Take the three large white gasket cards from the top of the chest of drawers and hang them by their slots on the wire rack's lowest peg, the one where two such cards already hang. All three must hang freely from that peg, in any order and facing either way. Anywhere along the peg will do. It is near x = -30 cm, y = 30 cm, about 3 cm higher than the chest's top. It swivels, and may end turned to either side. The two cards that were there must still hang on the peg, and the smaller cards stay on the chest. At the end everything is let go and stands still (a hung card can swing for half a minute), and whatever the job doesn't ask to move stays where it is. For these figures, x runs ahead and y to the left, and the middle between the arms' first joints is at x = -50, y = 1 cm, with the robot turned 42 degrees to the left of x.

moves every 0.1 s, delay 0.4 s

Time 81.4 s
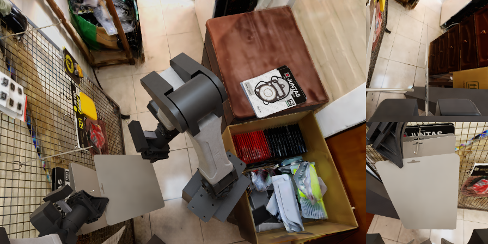C572 R471706287436567462462515591040 L437714252525570567581447524002

R498500509504500501500
R498500506
R499500503
hold
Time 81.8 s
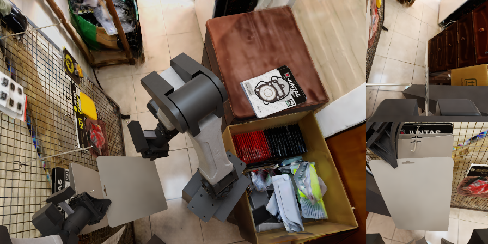C572 R471706289437569465461511592040 L439715250527570566581446524002

hold
hold
hold
hold
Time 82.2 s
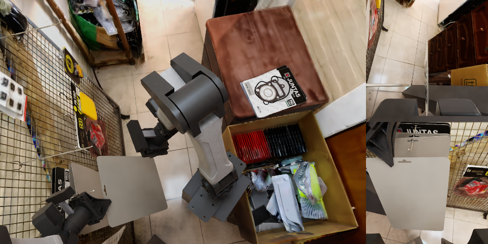C572 R470706291436569467461508592040 L439714250527569567581446523002

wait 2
R500500498
R500501498
R500500498
L497497501
R500500498 L494493501
L488486502
R500500498 L482479503
L481480504
L481485503
L488493499
L494497495
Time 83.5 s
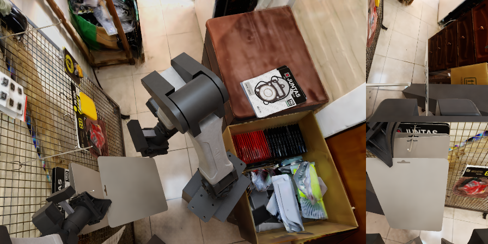C572 R470706291436569467461508592040 L438714250528570565581446523002

L498497496
L498496498
L497496500
L497495500
